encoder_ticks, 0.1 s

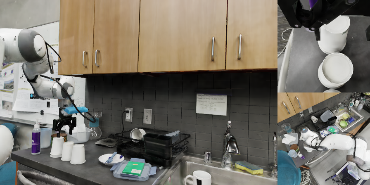R joints 31 20 -7 -101 4 123 -63, 587 275 121, 0 2 -100, 100 -9 0, 80. Camera -173 -529 381, 91 41 1, 41 -91 3
2396,2274,1973,893,2091,3442,1331,80

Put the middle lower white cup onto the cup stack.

2385,2240,1966,833,2082,3460,1314,80
